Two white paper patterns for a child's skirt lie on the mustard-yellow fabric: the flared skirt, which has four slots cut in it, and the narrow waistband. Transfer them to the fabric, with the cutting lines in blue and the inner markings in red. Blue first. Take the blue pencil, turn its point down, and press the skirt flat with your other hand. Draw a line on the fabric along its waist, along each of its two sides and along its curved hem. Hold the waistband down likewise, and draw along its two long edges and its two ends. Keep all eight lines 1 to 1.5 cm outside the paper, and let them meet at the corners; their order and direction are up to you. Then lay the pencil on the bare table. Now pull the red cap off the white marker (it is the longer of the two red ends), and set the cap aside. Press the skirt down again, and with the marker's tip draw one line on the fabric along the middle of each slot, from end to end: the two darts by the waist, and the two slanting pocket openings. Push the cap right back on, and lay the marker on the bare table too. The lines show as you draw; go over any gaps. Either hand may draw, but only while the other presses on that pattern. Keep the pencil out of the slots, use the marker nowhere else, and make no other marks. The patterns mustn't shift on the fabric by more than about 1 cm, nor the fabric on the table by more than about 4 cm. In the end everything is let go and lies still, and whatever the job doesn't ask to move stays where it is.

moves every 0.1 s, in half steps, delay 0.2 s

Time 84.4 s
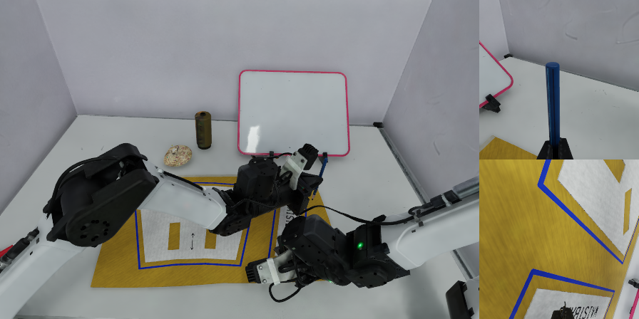C541 R528645344462570561470429563000 L553623377586509550551499414006

R481488500483486512531 L443438495484490508495
R478480504480486520500 L423438494479486507495
R476474504477484525500 L408458499474480511495
R476474504476484528500 L396500499469478520495
R477472508473484531500 L385522505462474524495
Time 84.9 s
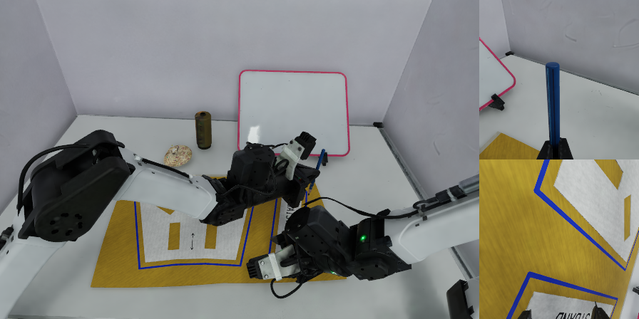C541 R528645345457572555471432567040 L548614374585515550551496414006

R477470506470482534500 L381526507462472524495
R478474504472482534500 L387526505463474522495
R475470502470482536500 L385528499464474524495
R475466501471480538500 L382528496462474524495
R475466501472482535500 L385530495464476524495
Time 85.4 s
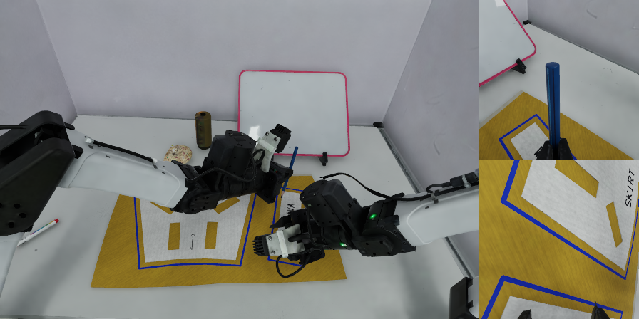C541 R527640350443570542480438576040 L532615373577534555561487422006

R476460504471482538500 L378532493462474524495
R474456503472480540500 L374534492462472524495
R472454506472482540500 L379540488464474524495
R470452511473482542500 L376542487462474524495
R469452509471482542500 L373542484463474526495
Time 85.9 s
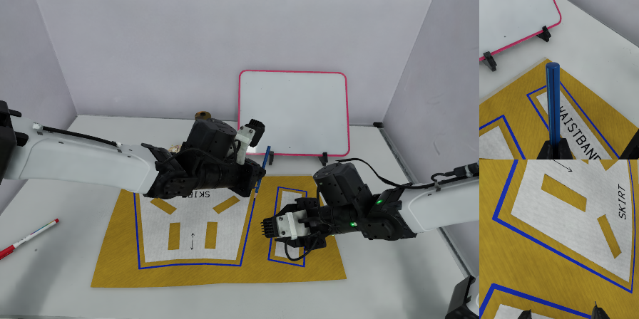C541 R527637353430565530486447584040 L516616373567550555571481432006

R471458508469482539500 L379542482463476526495
R476460509467482537500 L374542480463476526495
R476458509467482539500 L372544476461476527495
R478460510469482539500 L375546473462478524495
R480460509469482539500 L373546467460478525495
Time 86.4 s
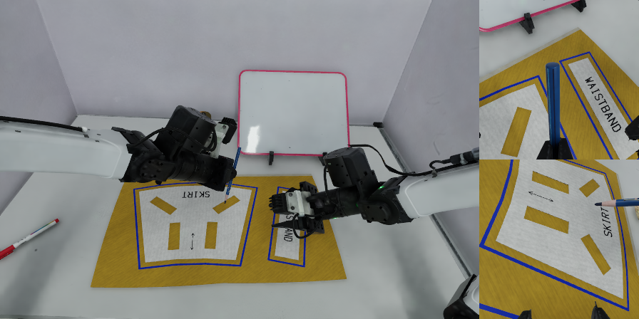C541 R524631358418554518492456590040 L499618374554565553580478445006

R480456509469480539500 L372548463458478526495
R481454511471482538500 L378546461459480523495
R481452513470480541500 L375546460459480523495
R483452512470480541500 L372546459458480524495
R485454512471480538500 L377544455459480523495
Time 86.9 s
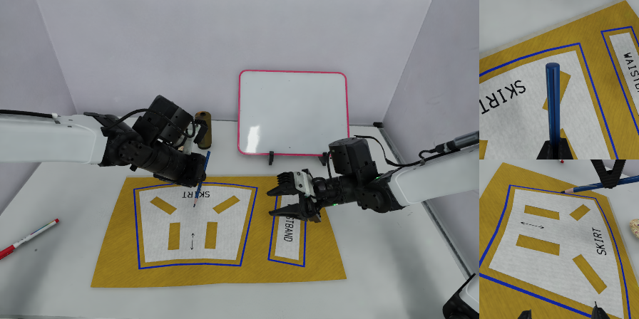C541 R523626362408539508495468595040 L482622374542578547588478458006

R490452512471480538500 L377544453458480526495
R490450512471480538500 L375542449458480526495
R492454513473480537500 L380538450459482523495
R495462510474482533500 L378534450459480523495
R497466510475482530500 L377530449461482522495
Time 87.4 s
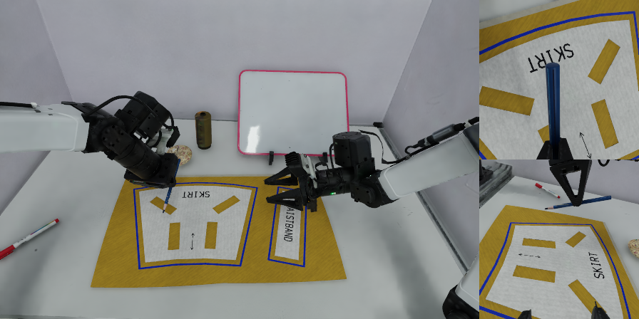C541 R521622366403523500495480598040 L466627372529588537594481471006

R499470509476482528500 L383528447461484522495
R500476511478484523500 L381526447463484522495
R502484510479484518500 L383524447461484522495
R503488508481486513500 L386524448463486520495
R502488510485488512500 L386528450463486520495
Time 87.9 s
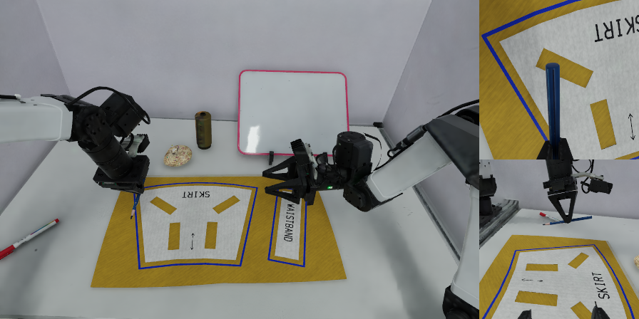C541 R520618370400506493493494600040 L446631371516596523598487488006

R502490510490490508500 L390530455463486520495
R500490513491490505500 L397534456464488517495
R503496508494492502500 L400546457466488517495
R504502505494494500500 L402552459469488515495
R504510501493494498500 L415548458473490514495
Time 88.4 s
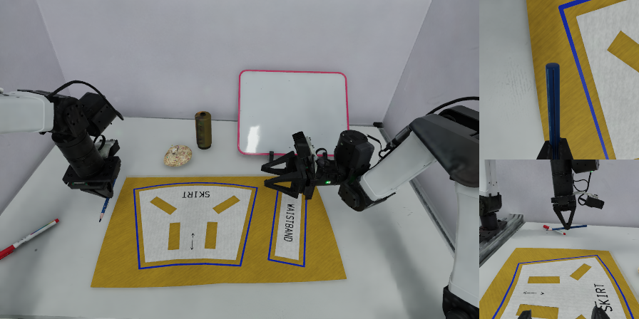C541 R520615372400500490490497600040 L429635370508599513600492499006

R504512501493494498500 L429560451473494514495
R506512500493494498500 L446570445474496511495
R504512501493494498500 L456574442474498511495
R504510501494496500500 L464560447478498510495
R503506501 L470550453482498509495
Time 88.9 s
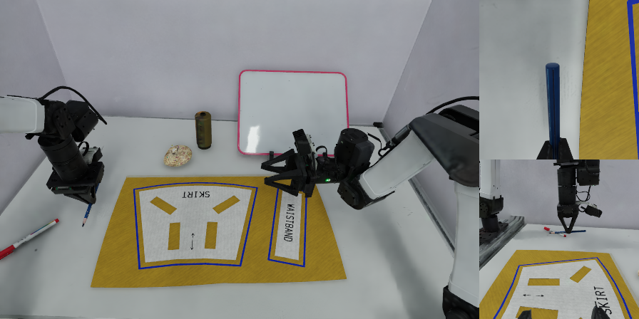C541 R520615372401500489489498599040 L419641369505600507600495505006

L476544456484498508495
L476546451481498507495
L477546449479498507495
L477542449479498507495
L477540449479498507495
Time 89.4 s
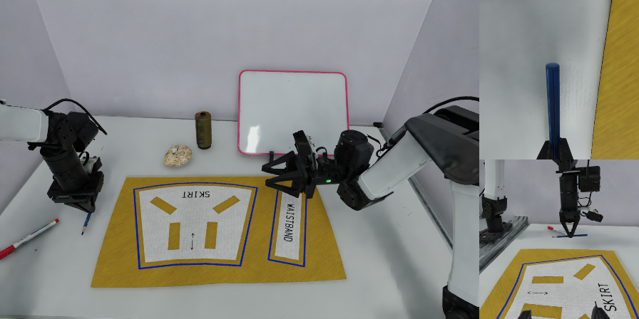C541 R520616372401499488488501599040 L417647369504600505600496505006

L478538446479498507495
L478540444479498507495
L478536444479498507495
L478530446479498507495
L477524449480498509495
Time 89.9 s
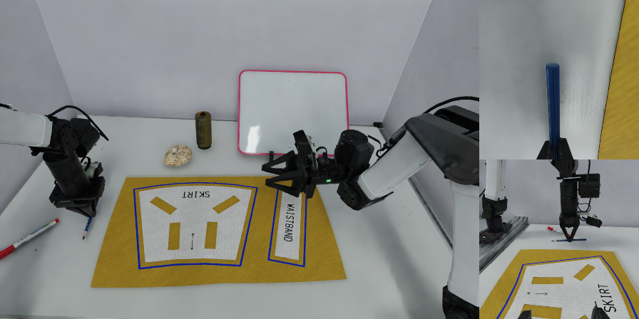C541 R520616372401499488488500599040 L417651368504600504600496506006

L477522449480498509495
L477520449481498507495
L479520448481498507495
L480518452481500507495
L486510462485500505495
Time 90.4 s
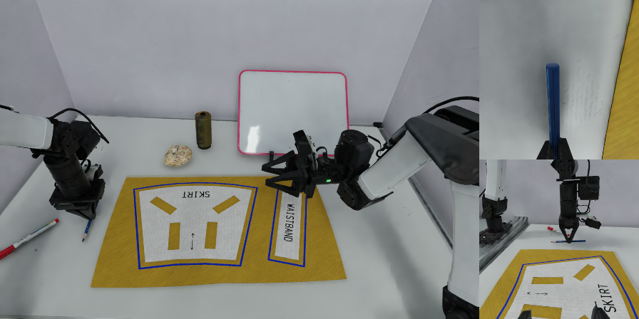C541 R520616372401499488488500599040 L416653366503600502600497506006

L492504477491500503495
L495502485494500502495
L497500492
hold
hold
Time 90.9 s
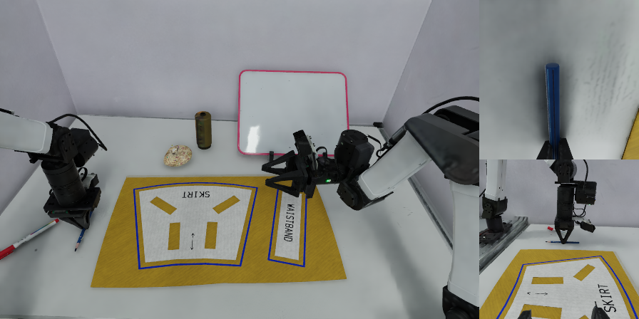C541 R520616372401499488488500599040 L414654362500600496600500506006

hold
L501498504
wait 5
L503498501500500500525
L503498501502500499525
L503498501502500499521
hold
hold
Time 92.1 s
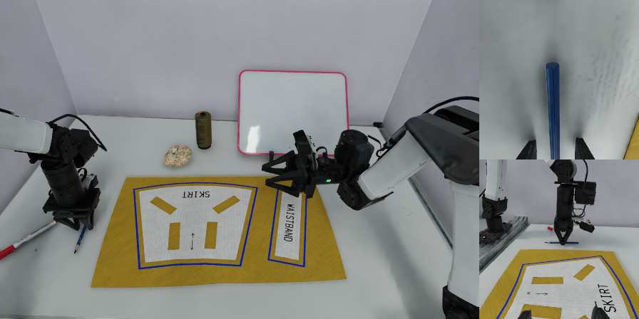C541 R520616372401499488488500599040 L414654361500600495600500506029

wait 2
L499480492496506501500
L498464484492510501500
L487438488496524499514
L479416501504536499514
L463414509509548497510
L449426506510554498500
L438446493506560498500
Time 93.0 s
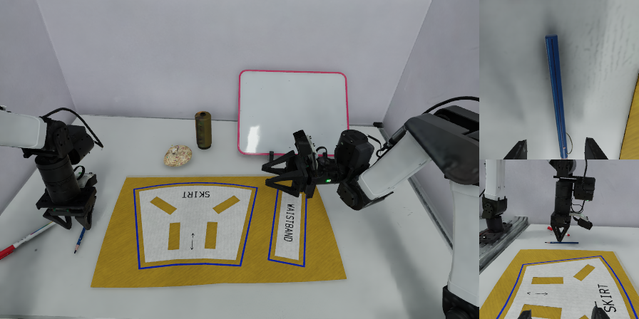C541 R520616372401499488488500599040 L412647360500600494600499494043

L434460488504564501500
L433466486504566501500
L435470485504566501500
L455480487502550499500
L460486483500544500500
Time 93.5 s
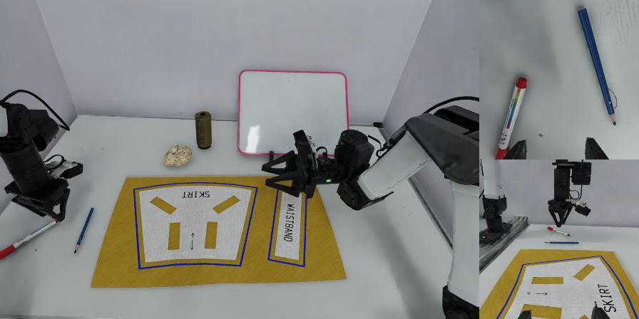C541 R520616372401499488488500599040 L400640358500600498594500466043

L464490483498538501500
L466490482498534501500
L469488484500528500500
L473490484500524500500
L477490485499520498500
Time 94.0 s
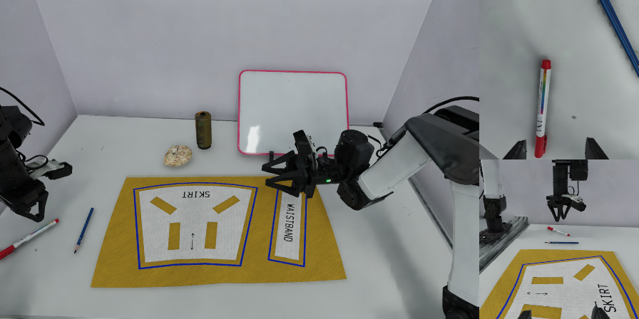C541 R520616372401499488488500599040 L392637357499600499583500445043

L482494485497514499500
L484494486497510499500
L486494490499506498500
L484492491
L487492492
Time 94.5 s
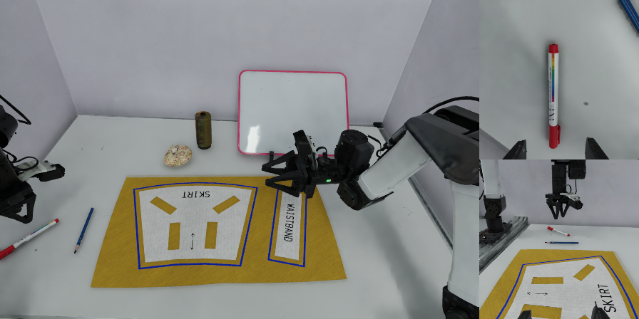C541 R520616372401499488488500599040 L388637355499600500579500439043

L492492495
L498492494
L501492496
L501492496
L501494497
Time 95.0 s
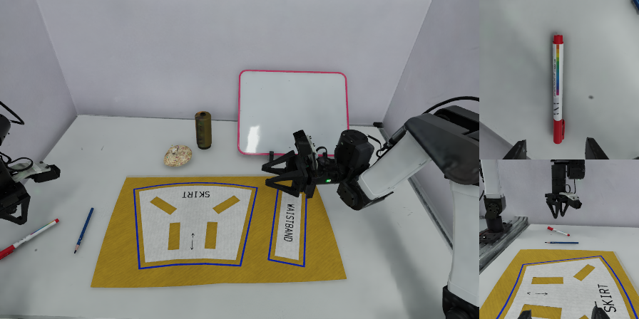C541 R520616372401499488488500599040 L386636355499600499579500438043

L501496497
hold
hold
hold
hold
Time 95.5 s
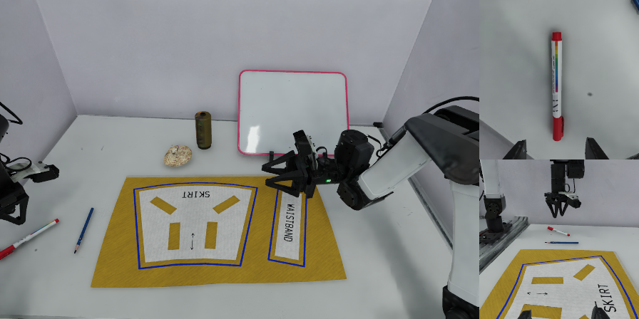C541 R520616372401499488488500599040 L386636354499600499578500438043

hold
hold
hold
hold
hold
L494512506500500506500
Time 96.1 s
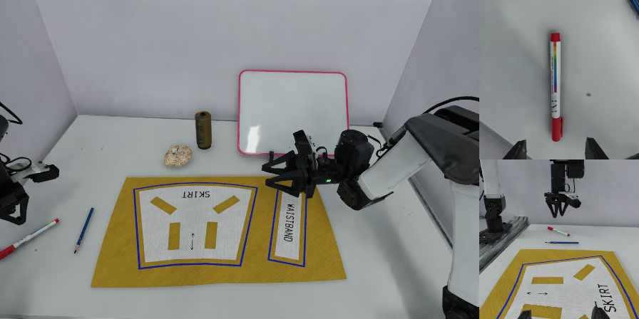C541 R520616372401499488488500599040 L386636354500600499578500438043

L487526511502498510500
L488550509496500512500
L491570505492500513500
L494570502490502512500
L494568502489500510500
L498560505493500511500
L498556505495500510500
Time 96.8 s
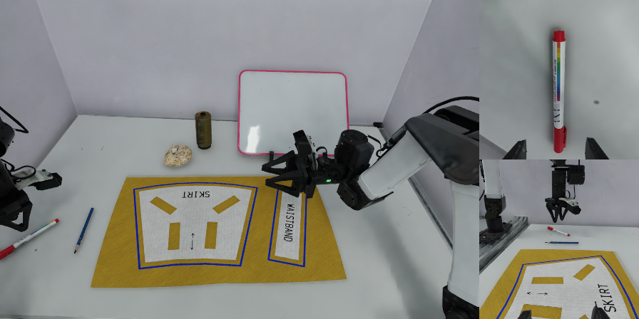C541 R520616372401499488488500599040 L385642354497600497578500438043

L499548503495500508500
L500542500494500506500
L498538501496500506500
L501540497494500506500
L502542493494500506500
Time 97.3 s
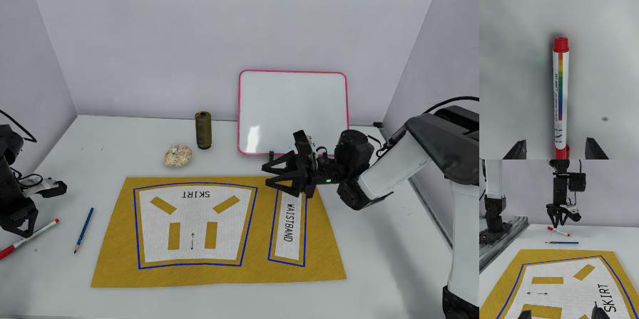C541 R520616372401499488488500599040 L385648354496600495578500437043

L501536496494500506500
L500534494494500506500
L500534494493500505500
L502534493493500505500
L502530493493500505500
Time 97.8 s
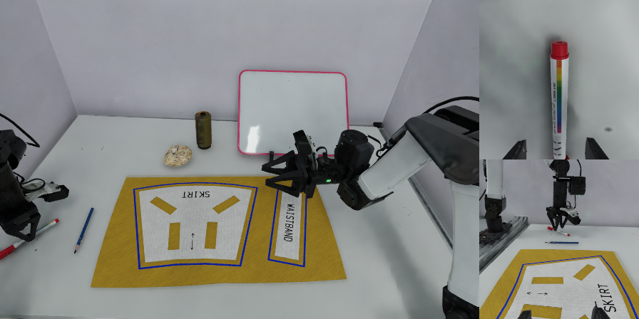C541 R520616372401499488488500599040 L385651354495600494578500437043

L502524493495500504500
L501522496496500506500
L502522495495500504500
L502520495495500504500
L501518496495500504500
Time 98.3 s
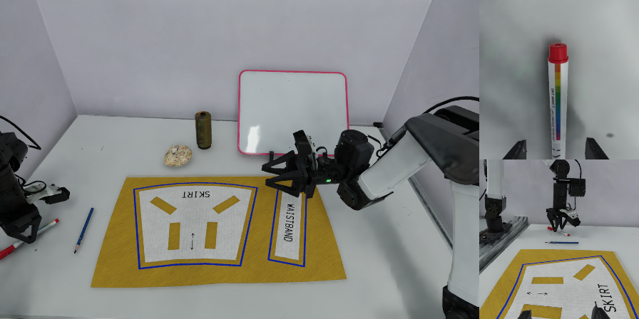C541 R520616372401499488488500599040 L385653353495600494578500437043

L499512496
L497504499
hold
hold
hold
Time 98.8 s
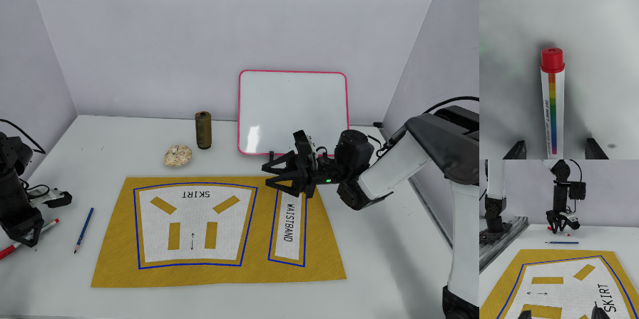C541 R520616372401499488488500599040 L385655353493599492578500437043

hold
L502500499500500500460
L502500499500500500460
L502500499500500500472
L502500499500500500492
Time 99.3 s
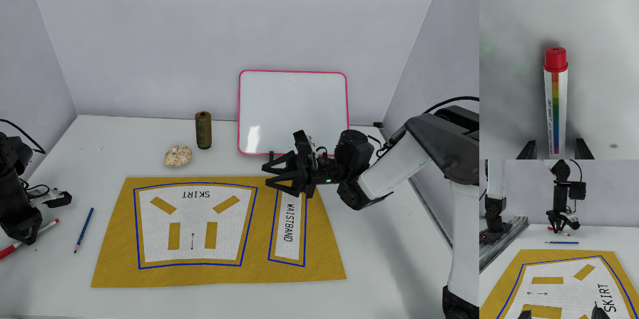C541 R520616372401499488488500599040 L385655353493599492578500437019

L502500499500500500492
L502500499500500500492
L505482485495498498492
L509464473487498494492
L524440483492498490492
L536416500500500487492
L540406522510500488492
L558410530515504482492
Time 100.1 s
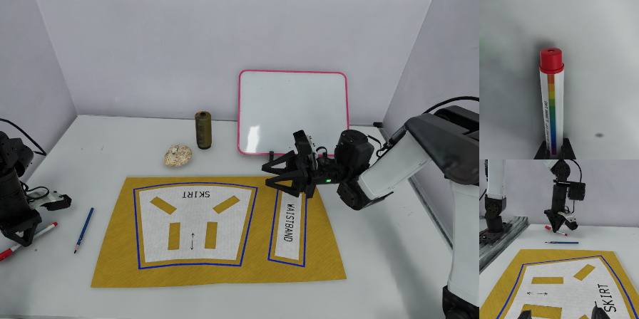C541 R520616372401499488488500599040 L387652350495599486578495438009

L572422523515508476492
L587432518513512472492
L569444515511508477492
L571442519515510471492
L576440522518510466492
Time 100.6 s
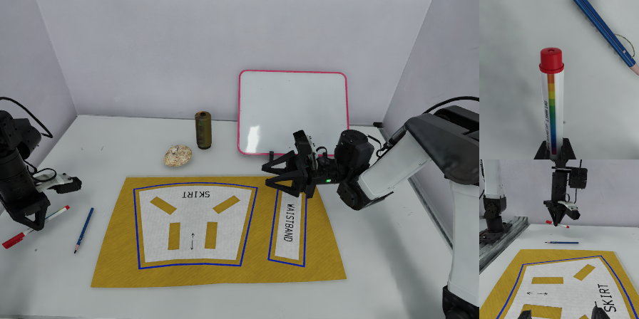C541 R520616372401499488488500599040 L397643353502600492574493433009

L578442521518512466492
L589436523521516463492
L594432524522518460492
L585436523521516463492
L589432523522516460492
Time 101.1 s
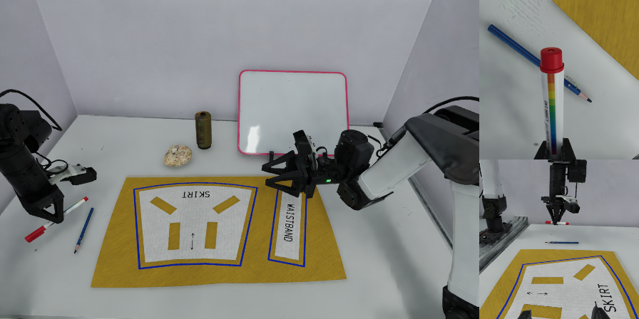C541 R520616372401499488488500599040 L411637355519598498567486427009

L594430524523518458492
L585434523522516460492
L590430527525518457492
L594426532528518454492
L584430533527516458492
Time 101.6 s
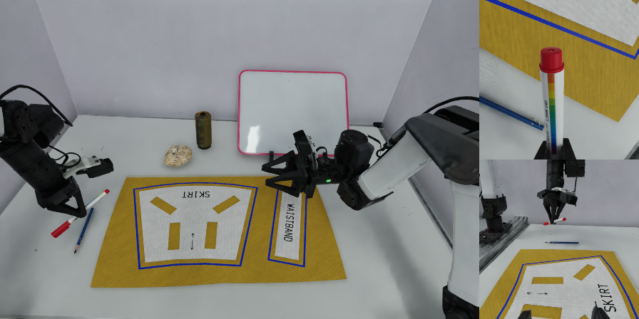C541 R520616372401499488488500599040 L423632354535594500557478421009

L591424533531518455492
L593422534532520452492
L582426532531518457492
L588424532530520453492
L594420530531520451492
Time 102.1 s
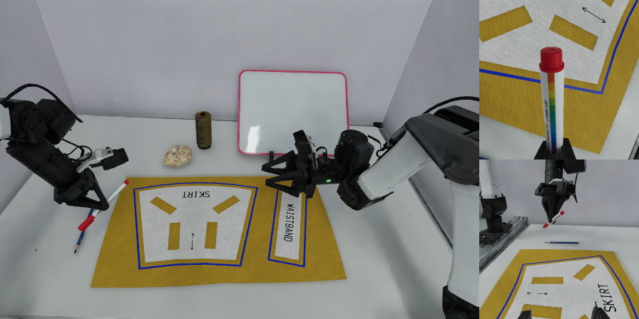C541 R520616372401499488488500599040 L438626356554584503543475413009

L582426528527518456492
L588424526527520452492
L590422525529520449492
L576430523526516454492
L583430519525520453492
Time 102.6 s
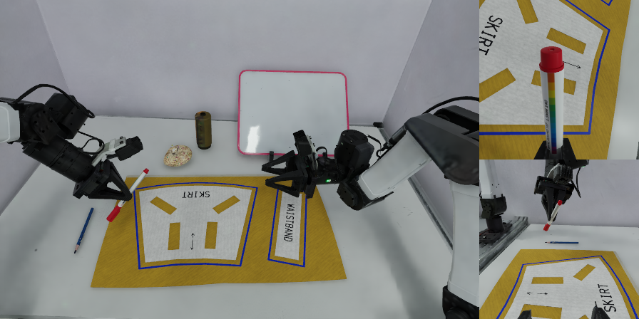C541 R520616372401499488488500599040 L451620359570572505530477407009

L586432516524522449492
L571442513520520456492
L579442512521522452492
L581442513520524450492
L594438513525528444492
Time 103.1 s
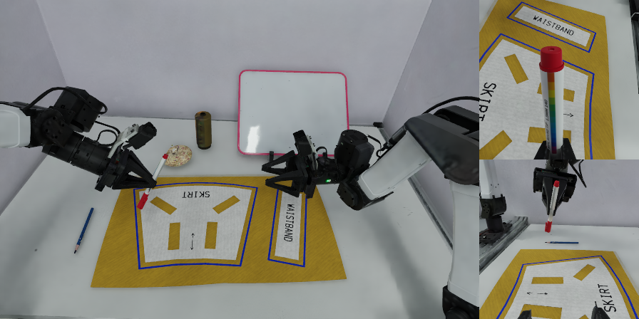C541 R520616372401499488488500599040 L463613361582557505518483403009

L600432511528532441492
R488502491499494498500 L598432512528532441492
R476504485497490497500 L595430510528530441492
R453504476497480497500 L592444507523528447492
R434498471500472500500 L587456505519526453492
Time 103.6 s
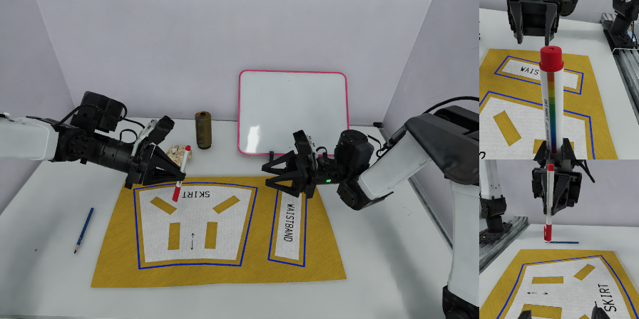C541 R520617372401500488488502599040 L481608363595532496500490401009

R418494468504466501500 L580460505517522464492
R419498470503466501500 L572460506513518472492
R445500477502474499500 L551452505515514477492
R453500481503480501500 L540442511519510481492
R458500483503484501500 L528440513519508482492
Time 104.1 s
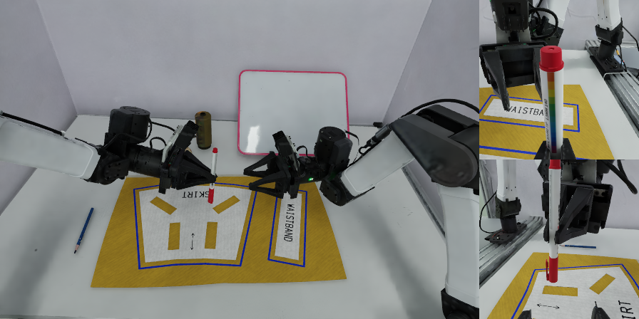C541 R509616368403500475475502597040 L495610362598518487489491401009

R456498484503484503500 L526446512516508486492
R463498486503486501500 L520456510515506488492
R469498486503490501500 L513462508513506489492
R474496486503492501500 L509464507513504489492
R472496487503492501500 L508464510513504489492
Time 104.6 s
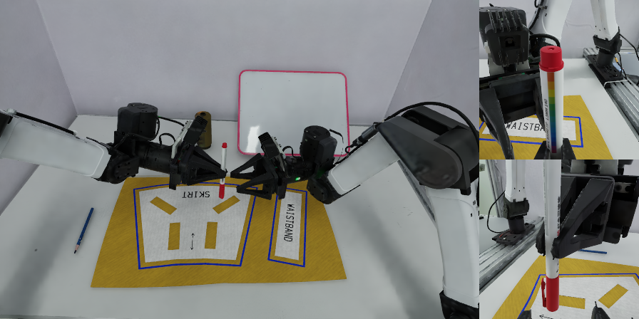C541 R503617367405500469469502595040 L499607363598514486486494401009

R469494486503492503500 L507466508512504491492
R473496491503494503500 L507468508512504491492
R473498491503494501500 L506470506510504492492
R474496492503496503500 L504478505509504495492
R475492494503496503500 L501490502505502496492
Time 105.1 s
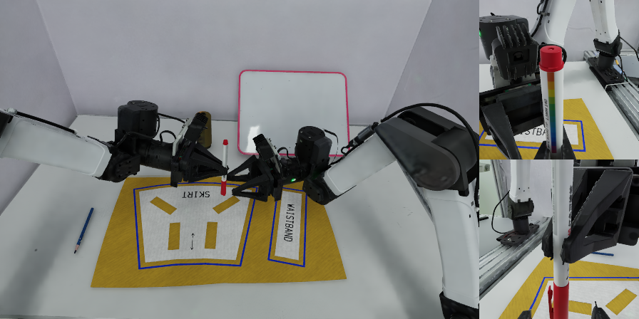C541 R501617364406500466466502594040 L500604364598512485486498401009

R478494497
R481494500
R484494502 L498504501
R484494502 L498506501
R484494502 L498506501
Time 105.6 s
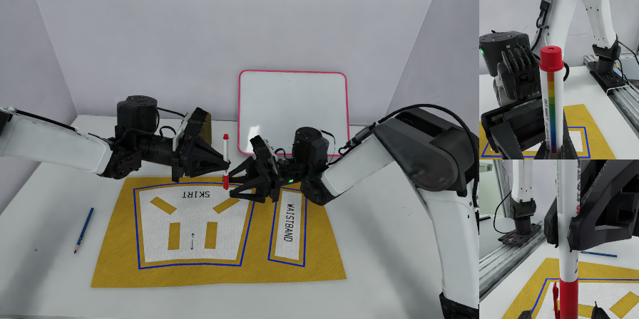C541 R500617363406500465465502594040 L500602364598510484484501401009

R485496501 L498506501
R491498499 L498506501
L497504499
L497504499
L499504498
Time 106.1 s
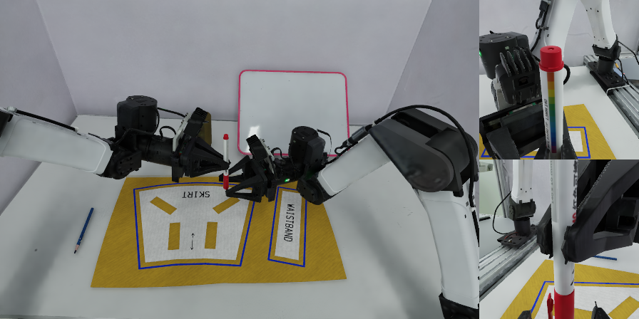C541 R497617363407500464464501593040 L500602364598510484484501401009

L499504498
L499504498
L498504501
L498504501
L498504501
R500500500500500500460 L499504498
R500500500500500500460
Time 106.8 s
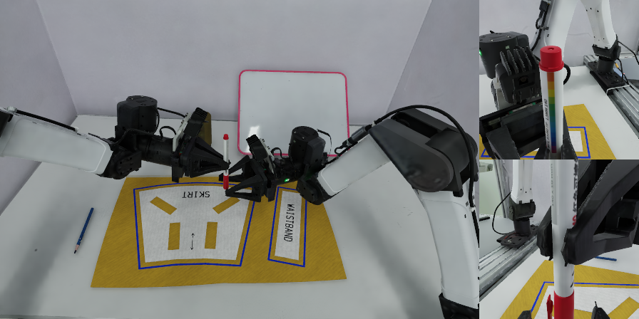C541 R497616363407500464464500593040 L500602364598510484484501401009

R500500500500500500477
R501498502500502500488
R501498502500502500488
R501500502500502500488
R502516499494500494490 L500496500
R504532499488500490490 L500492500502502499492
R504532499488500490490 L500492500
R505544496484500486490 L500490500
R507554495479500484490 L502488499504502499492
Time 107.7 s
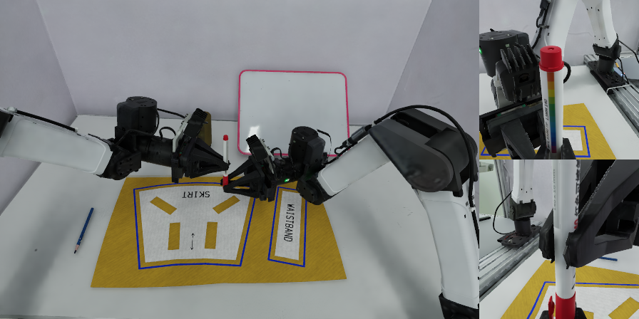C541 R497617363407500464464501593014 L500603364598510485484500401009

R509562495476502481490 L502484499505502496492
R509560495478502480490 L502482499507502495492
R510564492475500479490 L502480499509502495492
R510568492473500478490 L502478499509504495492
R512572491472500476490 L501476497509504495492
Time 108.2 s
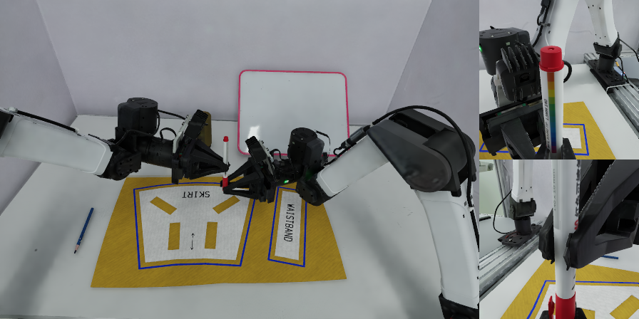C541 R497618363407500464464502593014 L500604364598511485485499401009

R513576489470500475490 L502474499509504495492
R513580489469500473490 L501472497510504492492
R513582489467500474490 L501472497510504492492
R515582488467502474490 L501472497510504492492
R513582489467502474490 L501472497510504492492
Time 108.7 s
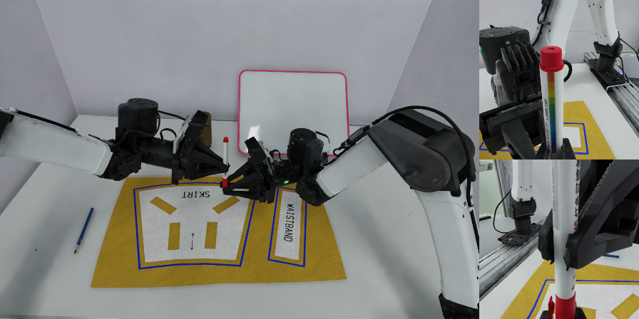C541 R497618363407500464464502593014 L500604364598512485485498401009

R513582489469500473490 L501472497510504492492
R513582489469502473490 L501472497510504492492
R515582488467500474490 L501472497510504492492
R513580489467500474490 L501472497510504492492
R513580489467502474490 L501474497511504494492
R513580489467502474490 L503474497509504495492
R513582489467502474490 L502476499509504495492
R515582488467500474490 L502476499509502495492
R515582488467500474490 L502476499509502495492
R515582488467500474490 L502478499507502495492
R513582489467502474490 L503478501507502495492
R515584488466502472490 L503480501507502495492
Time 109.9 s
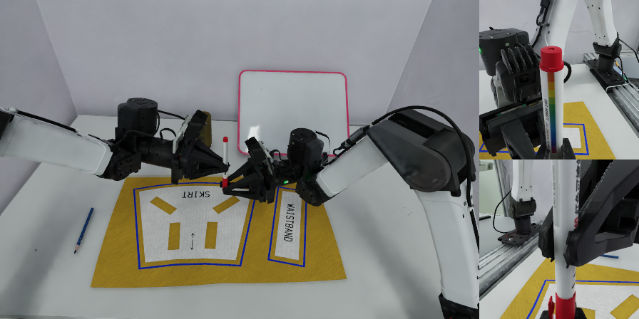C541 R497618363407500464464501593014 L500604364598511485485499401009

R515584488466502472490 L503482501505500496492
R515586488465500472490 L503484501505500496492
R513586489465500472490 L503486501
R512562487475500479490 L501524504490494508492
R511528490485500488490 L500580506471490521492
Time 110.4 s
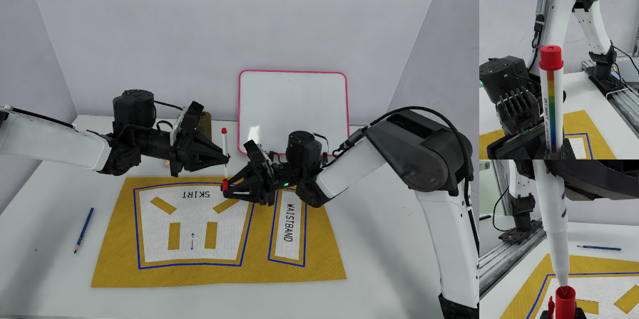C541 R497623363407503465465510593014 L500594363598505481481512403009

R506498494 L502604512463490526492
R502484499 L502602510462490524492
R500480500506498506490 L499594509464490524492
R500480500506498506490 L498570505471494519492
R500480500506498506490 L499536503481496513492
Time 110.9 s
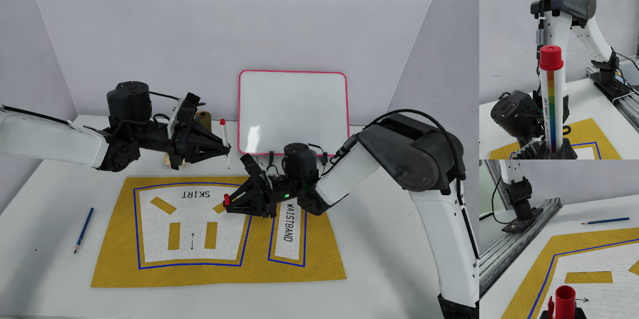C541 R499631362407508465468524592014 L500596364598505483482512402009

R500480500506498506490 L500510500489500506492
R500482500506498504490 L499502498495500504492
R500482500506498504490
R500486500505498502490 L499494498
R500492500 L499490498
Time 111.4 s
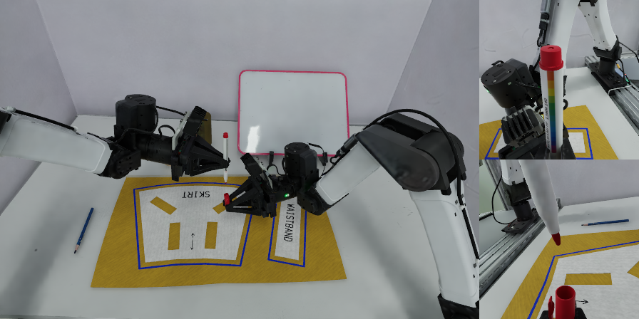C541 R499630362407507465467522592014 L500602364598510485484502401009

L500488500
L500488500
R500504500 L500488500
L500488500
L500488500
